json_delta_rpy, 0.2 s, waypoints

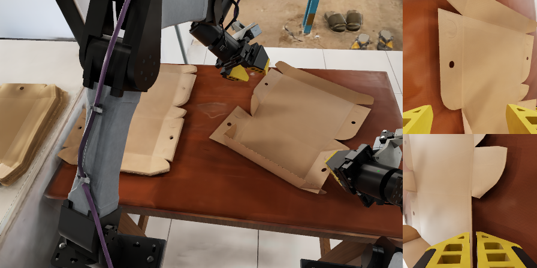R 224 -190 31, 62 44 -65, -34 -59 -73, 1. L 448 -22 64, -4 -71 -70, -34 -65 68, 59. Camera -84 -4 542, 57 15 -81, 15 -99 -8

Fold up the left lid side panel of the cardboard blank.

{"right": {"position": {"x": 0.0, "y": -0.1, "z": -0.1}, "rotation": {"roll": -0.1, "pitch": 0.0, "yaw": 0.0}, "grip": 0.00}, "left": {"position": {"x": 17.1, "y": -4.3, "z": -16.0}, "rotation": {"roll": -1.0, "pitch": -1.0, "yaw": 2.4}}}
